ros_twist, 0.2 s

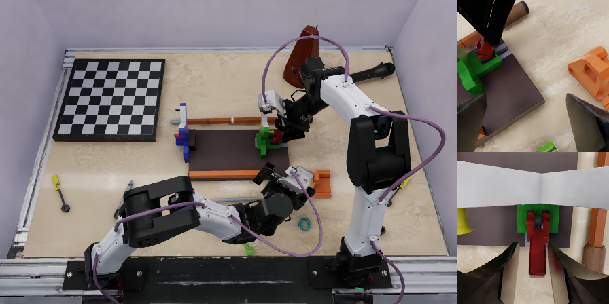R 372 -161 71, -4 59 -81, 100 3 -2, 31. L 247 -157 65, 88 -43 -18, -47 -85 -23, 86. Camera -165 -13 957, 48 1 -88, 0 -100 -1

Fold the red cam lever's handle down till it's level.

right_twist: {linear: {x: 0.001, y: 0.005, z: 0.001}, angular: {x: -0.35, y: 0.00, z: 0.00}}
right_gripper: {position: 0.032}
left_twist: {linear: {x: 0.000, y: 0.000, z: 0.000}, angular: {x: 0.00, y: 0.00, z: 0.00}}
left_gripper: {position: 0.087}
